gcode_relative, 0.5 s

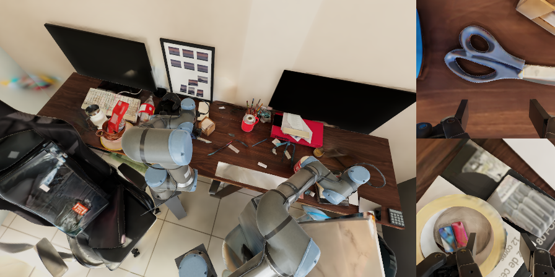R 855 -221 81, 25 1 -97, 6 -100 0, 50. L 278 443 54, -4 -5 -100, 77 -63 0, 67. Camera 77 -209 1194, 22 45 -86, 90 -45 0

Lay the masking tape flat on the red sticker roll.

T1 G91 G1 X3.5 Y0.4 Z-17.2 A0.0 B0.3 C0.0 S10.2
T2 G91 G1 X0.0 Y0.0 Z0.0 A0.0 B0.0 C0.0 S66.2
